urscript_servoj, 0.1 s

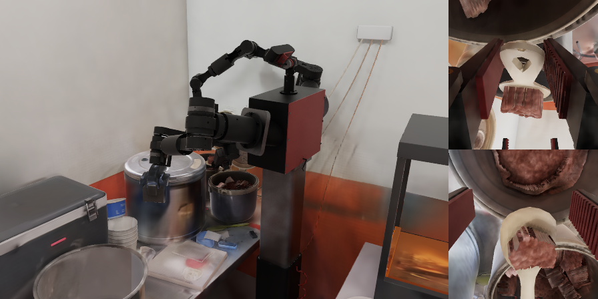R joints 18 69 117 52 -25 61 58, 529 -226 303, -6 -12 -99, -54 -83 13, 71. L joints 12 92 4 -94 -22 71 73, 370 -143 243, 53 -46 -71, 55 83 -13, 31. Camera -763 1386 1045, 55 -76 -34, -81 -59 0
servoj([0.3059, 1.2114, 2.0379, 0.9032, -0.4305, 1.0632, 1.0112]) # right
rq_move(43) # right
servoj([0.2013, 1.6021, 0.0784, -1.6461, -0.3862, 1.2465, 1.2713]) # left
rq_move(162) # left

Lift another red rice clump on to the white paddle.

servoj([0.3104, 1.2032, 2.0351, 0.9150, -0.4310, 1.0516, 1.0170]) # right
rq_move(42) # right
servoj([0.2022, 1.6046, 0.0695, -1.6808, -0.4006, 1.2762, 1.2647]) # left
rq_move(255) # left
